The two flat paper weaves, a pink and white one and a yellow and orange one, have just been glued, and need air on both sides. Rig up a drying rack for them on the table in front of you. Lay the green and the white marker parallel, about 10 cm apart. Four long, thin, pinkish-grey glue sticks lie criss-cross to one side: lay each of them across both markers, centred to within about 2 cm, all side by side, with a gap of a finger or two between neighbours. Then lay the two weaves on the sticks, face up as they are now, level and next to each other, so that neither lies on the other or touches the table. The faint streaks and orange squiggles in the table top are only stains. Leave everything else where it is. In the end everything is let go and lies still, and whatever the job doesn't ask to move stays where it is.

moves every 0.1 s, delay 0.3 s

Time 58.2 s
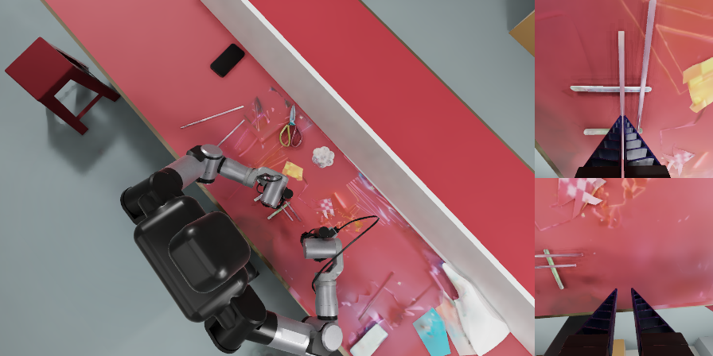C582 R544852230500600500560500420026e542772170 L510872282500600500579500561006e447795308

hold
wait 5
L499490502
L498479503
L487475520500492500500
L474477536500484500500
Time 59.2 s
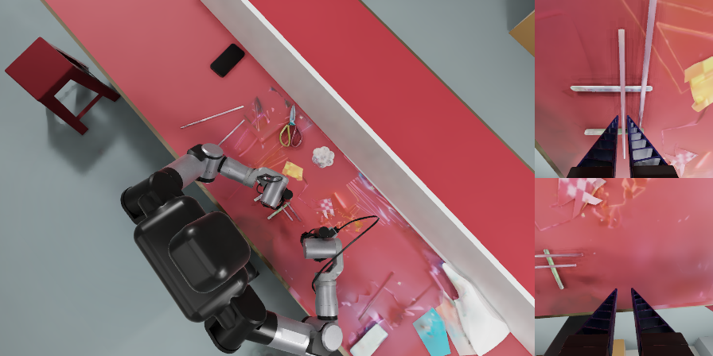C582 R544852230500600500560500420026e542772170 L509871282500600500580500560017e446794310

L464485547500482500500
L463490547500483499500e455490531
L461494549500482500500e454487528
L462495549500483500500
L461497549500483500500
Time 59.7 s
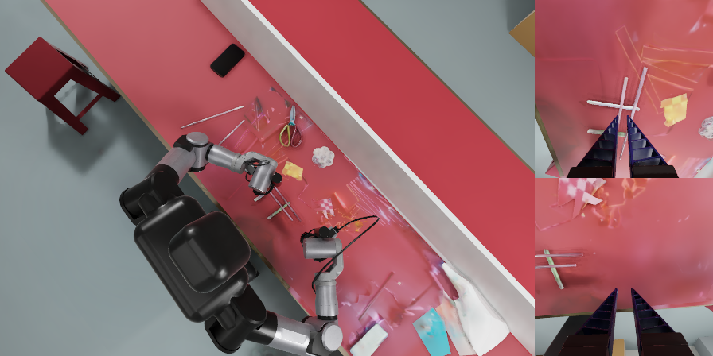C582 R544852230500600500560500420026e542772170 L498861298500600500565500576017e434792319

L461497550500482500500
L461499550500482500500
L461500550500483500500
L460502550500482501505
L460502551500482501505
